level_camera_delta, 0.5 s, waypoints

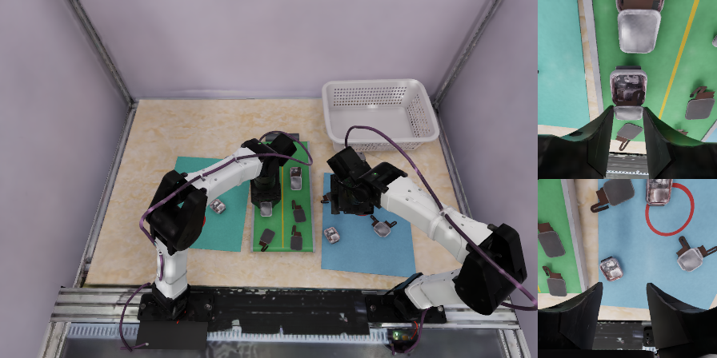R 187 833 391, 0 92 38, 100 1 -1, 54. L -36 888 442, -2 98 18, 100 1 3, 33. Camera 954, -3 86 51, 100 3 0

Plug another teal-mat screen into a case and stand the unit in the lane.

R500500500500501500501 L506511501502503498485
